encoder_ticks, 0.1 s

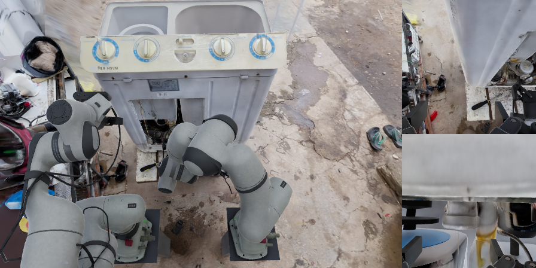R joints 49 36 10 -132 -112 104 -16, 464 67 213, 96 -12 -24, 13 99 0, 88. L joints 5 -64 4 -161 1 126 7, 348 327 543, 48 0 -88, -1 -100 0, 88. Camera -175 -41 1361, 49 -1 -87, -2 -100 0
2608,2452,2158,551,770,3226,1868,88,2104,1325,2099,212,2059,3479,2127,88

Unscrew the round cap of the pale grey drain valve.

2608,2452,2157,550,768,3228,1868,88,2104,1325,2099,212,2059,3479,2127,88
